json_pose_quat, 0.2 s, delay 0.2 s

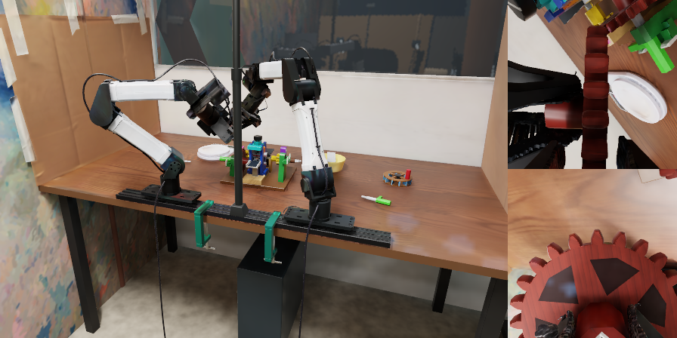R 240 126 215, -24 55 -80, -39 -81 -44, 25. L 202 146 227, 81 -4 -58, -46 57 -68, 32. Camera -982 -405 575, 88 32 -36, 34 -94 0
{"right": {"position": [0.240, 0.126, 0.215], "rotation": [0.266, -0.934, 0.160, 0.174], "gripper": 0.025}, "left": {"position": [0.202, 0.146, 0.227], "rotation": [0.398, -0.402, 0.792, -0.228], "gripper": 0.032}}

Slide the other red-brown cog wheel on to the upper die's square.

{"right": {"gripper": 0.000}, "left": {"position": [0.200, 0.141, 0.225], "rotation": [0.389, -0.394, 0.801, -0.229]}}
